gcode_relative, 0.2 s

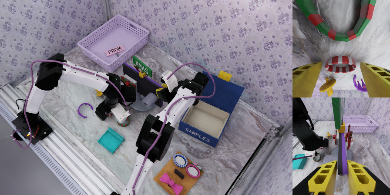R 449 -91 177, -1 88 -48, 100 1 1, 19. L 281 83 14, -3 24 -97, -100 -2 3, 84. Camera -68 -481 1057, 42 38 -82, 67 -74 -1

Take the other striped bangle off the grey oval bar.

T1 G91 G1 X0.0 Y0.0 Z0.0 A0.0 B0.0 C0.0 S21.3
T2 G91 G1 X-1.0 Y-1.1 Z2.8 A0.1 B0.0 C-0.2 S84.8
